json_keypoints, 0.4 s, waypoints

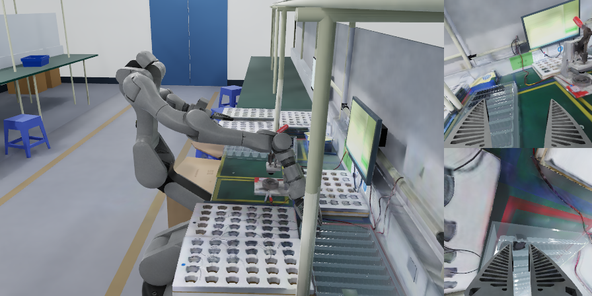R 751 -444 40, 41 -42 -81, 89 36 27, 32. L 364 256 208, 93 0 -36, -11 -96 -27, 119. Camera 539 -1765 818, -10 93 -34, 99 11 0
{"right": {"points": [701.6, -393.0, 136.3, 727.9, -453.2, 32.6, 774.6, -434.4, 46.6]}, "left": {"points": [251.5, 256.2, 250.3, 356.2, 189.4, 188.7, 371.0, 322.4, 226.5]}}

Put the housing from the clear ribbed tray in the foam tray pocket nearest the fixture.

{"right": {"points": [705.4, -396.1, 127.6, 732.0, -457.1, 24.4, 779.2, -437.8, 38.7]}, "left": {"points": [251.5, 256.1, 250.3, 356.2, 189.4, 188.7, 371.0, 322.3, 226.5]}}
